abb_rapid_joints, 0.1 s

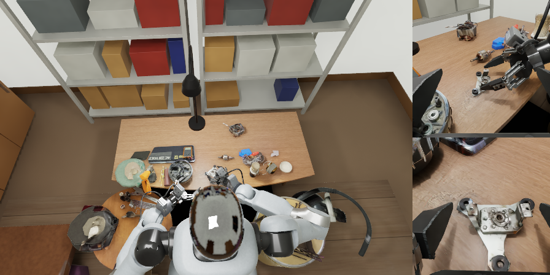R joints -46 44 -33 104 43 -10 15, 454 -28 190, 68 53 -51, 61 -79 0, 88. L joints 100 -52 -24 -124 -20 -3 20, 343 81 328, 68 -70 -21, -72 -70 0, 98. Camera -100 24 1556, 50 -2 -86, -5 -100 -1
T_ROB_R: MoveAbsJ [-46.2,44.0,-32.8,103.6,42.6,-10.3,15.4], vmax, fine, tool0;
T_ROB_R: g_MoveTo 88.1;
T_ROB_L: MoveAbsJ [100.0,-51.9,-24.3,-124.1,-19.7,-3.2,20.5], vmax, fine, tool0;
T_ROB_L: g_MoveTo 97.9;

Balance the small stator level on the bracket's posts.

T_ROB_R: MoveAbsJ [-42.0,43.7,-31.7,104.7,45.5,-16.2,11.9], vmax, fine, tool0;
T_ROB_L: g_MoveTo 98.0;
